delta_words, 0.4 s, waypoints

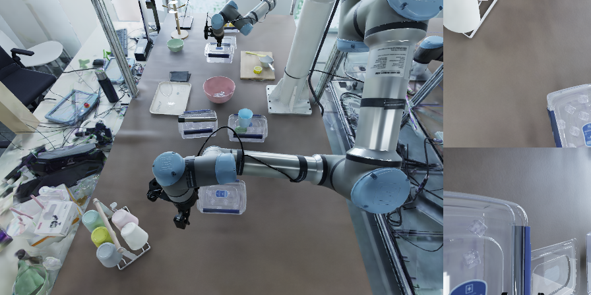R -15 911 1627, 5 79 61, 6 -61 79, 32. L -106 764 284, 6 100 3, 28 -5 96, 88. Camera 1015, 0 81 59, 100 0 0

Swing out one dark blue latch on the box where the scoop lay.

R right 2 up 7 away 30 tipaway 0 open 1
